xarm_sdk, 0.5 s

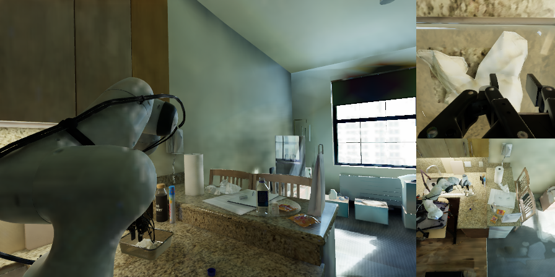R 443 490 47, 1 0 -100, -22 98 0, 40. Camera -120 -338 490, 81 59 1, 59 -81 -2
arm.set_servo_cartesian([443.2, 489.5, 47.1, -179.8, 0.3, -167.5])
arm.set_gripper_position(380)

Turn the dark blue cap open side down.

arm.set_servo_cartesian([440.8, 486.9, 74.1, -179.7, -0.1, -167.3])
